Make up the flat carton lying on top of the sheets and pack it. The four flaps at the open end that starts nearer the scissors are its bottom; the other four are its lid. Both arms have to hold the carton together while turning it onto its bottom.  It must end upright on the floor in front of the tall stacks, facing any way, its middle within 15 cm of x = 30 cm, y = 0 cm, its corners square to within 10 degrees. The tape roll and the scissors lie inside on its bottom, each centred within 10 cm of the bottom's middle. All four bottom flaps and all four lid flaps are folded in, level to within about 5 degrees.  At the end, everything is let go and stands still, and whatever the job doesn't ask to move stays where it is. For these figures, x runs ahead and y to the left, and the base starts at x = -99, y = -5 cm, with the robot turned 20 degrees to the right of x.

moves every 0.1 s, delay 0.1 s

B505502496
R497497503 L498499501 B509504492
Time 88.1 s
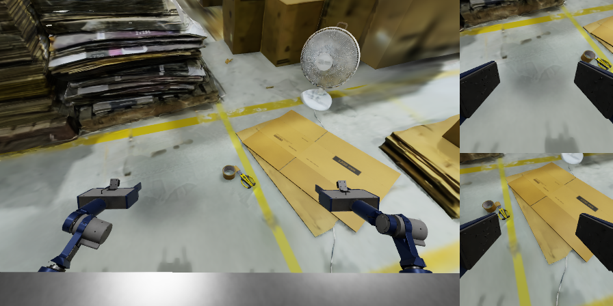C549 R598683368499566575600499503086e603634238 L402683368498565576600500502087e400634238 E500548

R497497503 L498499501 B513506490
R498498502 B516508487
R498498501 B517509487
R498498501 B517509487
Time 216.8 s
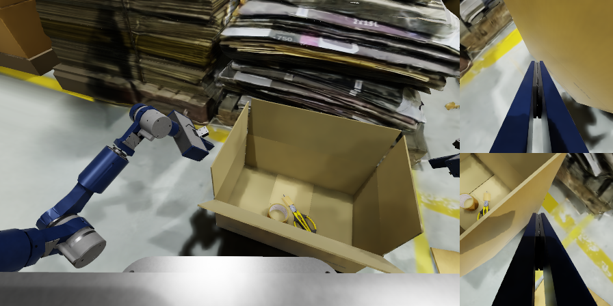C549 R649627351491587549591487539000e654604258 L484647387546580539547516413000e417609296 E500548

R495549489
R496535493
R498518497
R500505499
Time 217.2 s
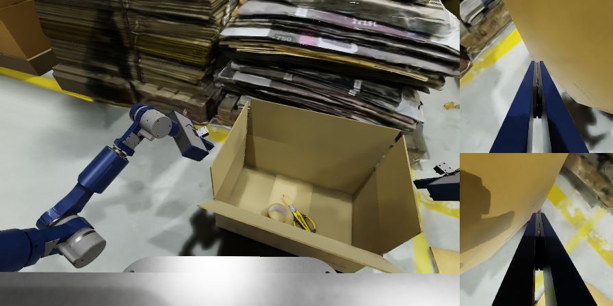C549 R648645347491587549591487539000e648614249 L484647387546580539547516413000e417609296 E500548

hold
hold
R489497503 L512497495
R479493506 L522493491
R465492512 L538493486
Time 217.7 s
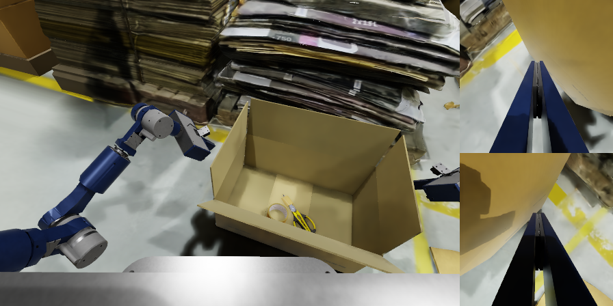C549 R644645348491587549591487539000e647614250 L489644386547579540548515414000e421609296 E500548

R454494517 L550494481
R448503520 L554503479
R447511521 L554512479
R449523520 L551525480
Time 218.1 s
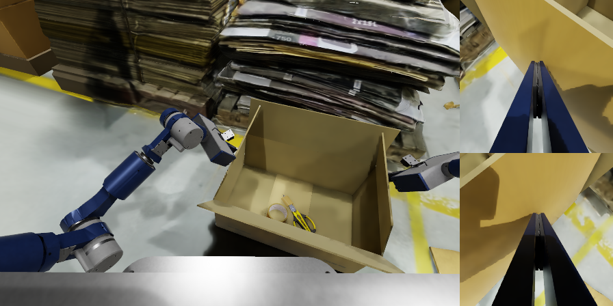C549 R626646354492587548591487539000e642616257 L507644379546579540548516414000e430608294 E500548

R453532519 L547533482
R461539514 L537539485
R471542511 L529541488
R483533506 L517532492
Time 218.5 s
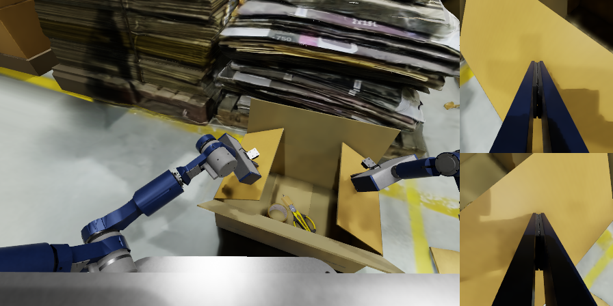C549 R607662362492587549591487539000e631622261 L526662372546579540548516414000e441609289 E500548

R491522503 L509521495
R495517502 L505517498
R496516501 L504516499
R498509500 L502509499
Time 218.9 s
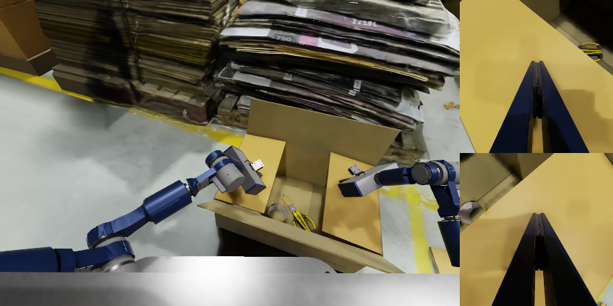C549 R604670363491587549591487539000e627624259 L529670370547579540547515413000e443609287 E500548

R499503500 L500502500
hold
hold
R501491501 L489494501
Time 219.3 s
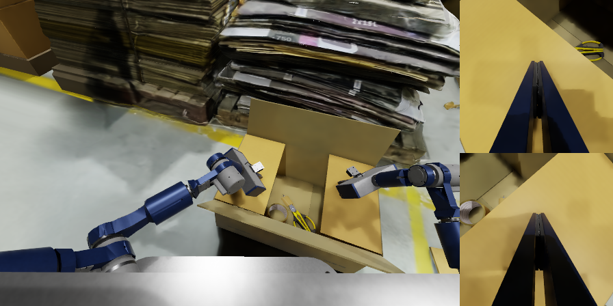C549 R603671363491587549591487539000e626624260 L529671370546579540547516413000e442610287 E500548

R501482503 L478488502
R501471507 L462483504
R501463509 L451478505
R502458511501501500500 L446476502501502501500
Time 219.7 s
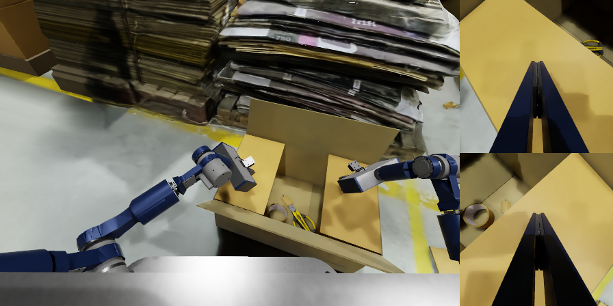C549 R603661365491587548591488540000e627622265 L516662372547578540547516413000e433614287 E500548

R502456513 L446476499502504502500
R503456518502501501500 L448480492505509504500
R504456522502502501500 L450482485509513505500
R506457525502502502500 L452486477511517506500
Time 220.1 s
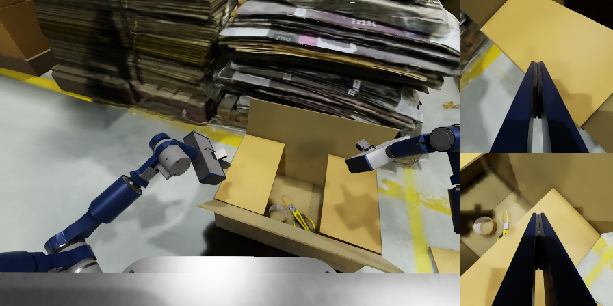C549 R604642373491586551592488537000e628615277 L494652369549577541535525410000e413618286 E500548

R506456527503503502500 L454488472513521507500
R507458529503503502500 L456490470513521507500
R507460531503502502500 L457491470512519507500
R510469537502502502500 L466497466509515506500
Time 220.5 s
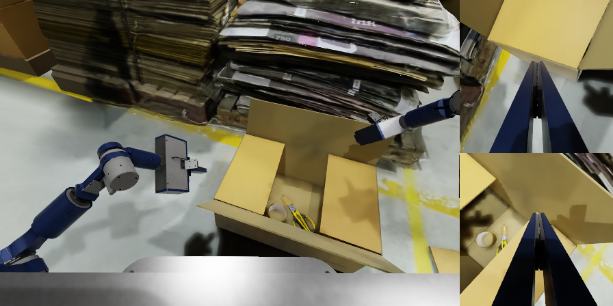C549 R608624385491583554594489533000e627605290 L475646357553575540503545411000e391621279 E500548

R512479542 L476504463507511505500
R514489550 L486512459504506503500
R516497557501501501500 L494517455
R516502557 L499518455
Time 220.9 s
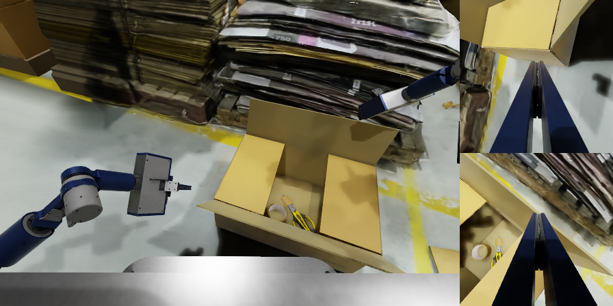C549 R613620402490583554594490532000e624593300 L469649342554574540492551415000e379623268 E500548

R516504556 L502518454
R509518535 L519510463
R502535514 L534503472
R496543495 L545492486
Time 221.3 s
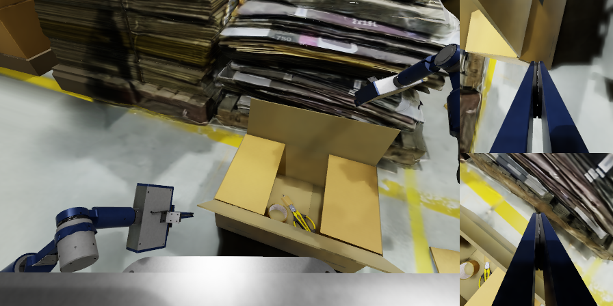C549 R618627421490583555594490531000e619583308 L476654324554575539492551414000e386629256 E500548

R492546482498500499500 L550486497e567514505
R490531471495500499500 L541476523e564505521
R488511465493500499500 L529471542
R485505462494499499500 L523473552
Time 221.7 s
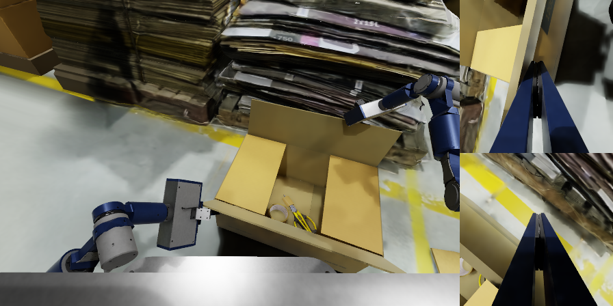C549 R613640411491586550594491532000e619594302 L493647330553575538491550414000e407631263 E500548

R487504461495499499500 L523477555
R486508457496500499500 L522489557e528479538
R485510455 L522499559e524478532
R485519454 L520514556
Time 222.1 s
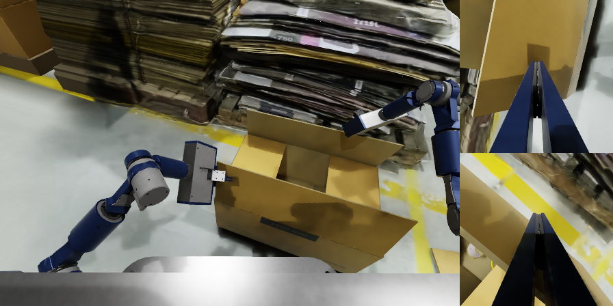C549 R608641396492588546594492532000e621602295 L501642351553575539491550414000e417624279 E500548

R485526456 L519523552
R486538458e499534460 L516535544
R487546462e496533457 L514541537
R491540473 L509537525
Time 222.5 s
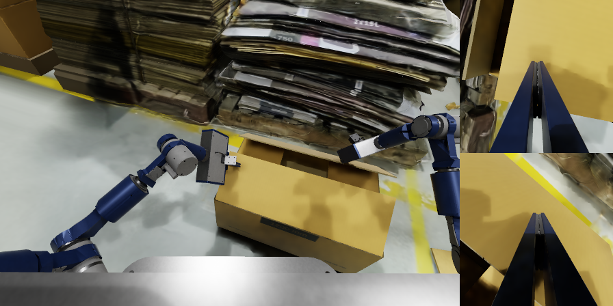C549 R602656376492588546594491532000e623616279 L509658374554575539491551414000e424616288 E500548

R495534482 L506525516
R497523491 L503519508
R498517495 L501514504
R499515497 L501513503
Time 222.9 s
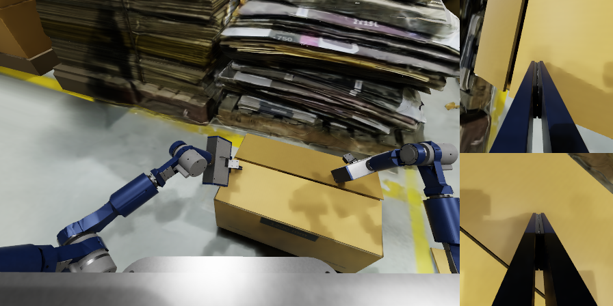C549 R600666371492588546594491532000e622622270 L511667378554575539491551414000e426614290 E500548

R499514497 L501512503
R499509498 L501507502
R500503499
hold
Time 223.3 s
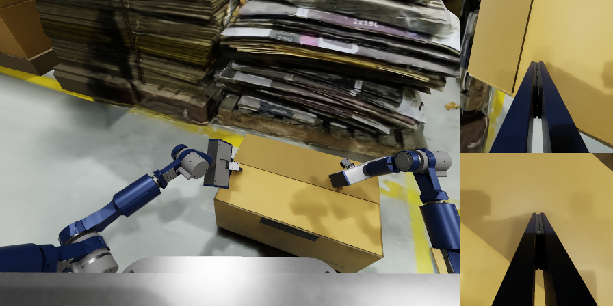C549 R600670370492588546594491532000e622623268 L511670379554575539491550414000e427613290 E500548

hold
hold
R501489499 L498489500
R503477497 L497477500
R514469488501500500540 L485471498500500500540
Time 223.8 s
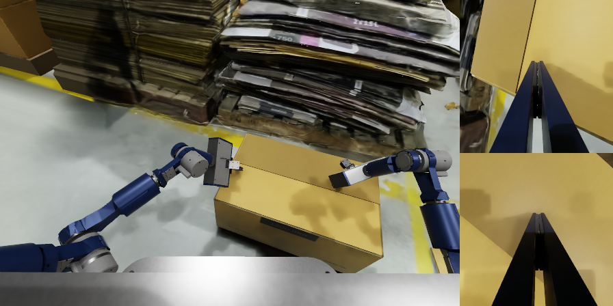C549 R599667369492589545594492533000e624622267 L511665379554574539491551414000e425614290 E500548

R526464479501500500540 L473469495500500500540
R536468470500500500532 L462473494500500500533
R540472466499500500512 L458476493500500500512
R541474465 L457479493
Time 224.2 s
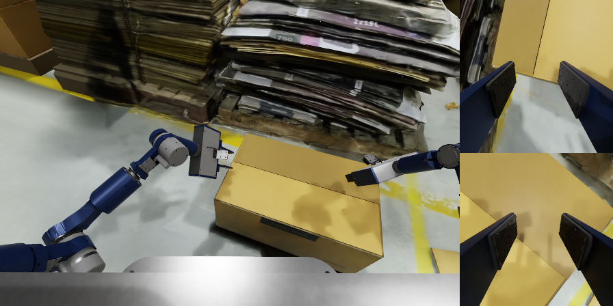C549 R611653360491588546594493532049e633619264 L499653377555574539492552415049e417615290 E500548

R539475467 L459480493
R530481475 L468485495
R521486482 L477489496
R510493491 L489495498
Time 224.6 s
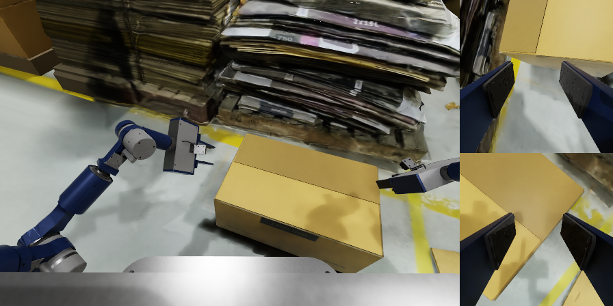C549 R626643347491588546594493532051e643616255 L483645375554574539492551414051e406616289 E500548

R503499497 L496499499
L499500500
hold
hold
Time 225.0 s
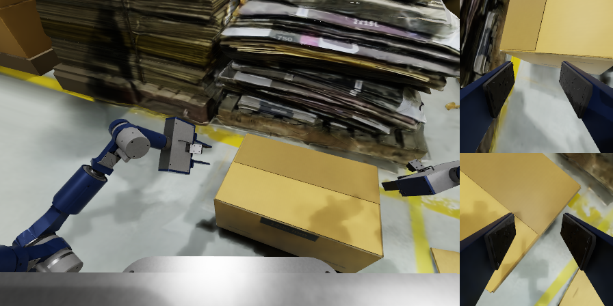C549 R627643346491589546594493532051e644615254 L482644375554574539492551414051e405616289 E500548

hold
hold
hold
hold
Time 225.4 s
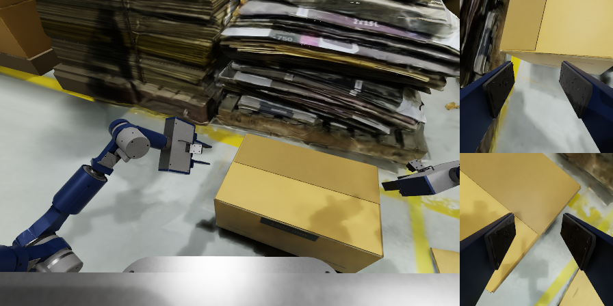C549 R627643346491589546594493532051e644615254 L482644375554574539492551414051e405616289 E500548

hold
hold
hold
hold
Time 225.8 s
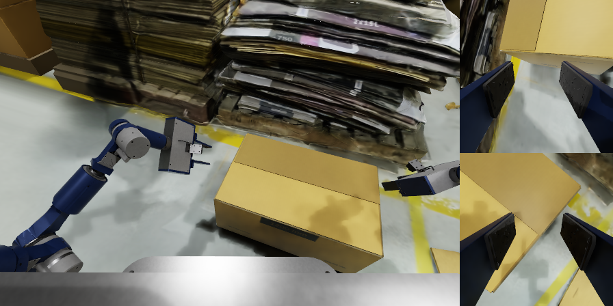C549 R627643346491589546594493532051e644615254 L482644375554574539492551414051e405616289 E500548

hold
hold
hold
hold
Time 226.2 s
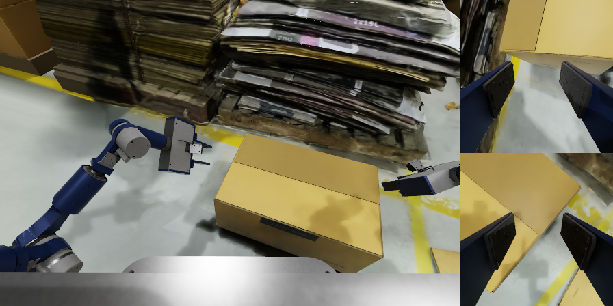C549 R627643346491589546594493532051e644615254 L482644375554574539492551414051e405616289 E500548

done
